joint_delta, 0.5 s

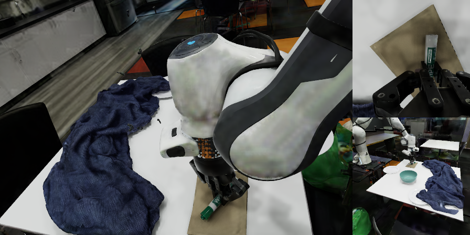R joints 62 42 -34 -118 44 147 -62, 509 250 21, 0 0 -100, -85 53 0, 17. Camera 433 530 465, 34 -74 -59, -94 -26 -22

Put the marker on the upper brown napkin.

R501497499497500500500483
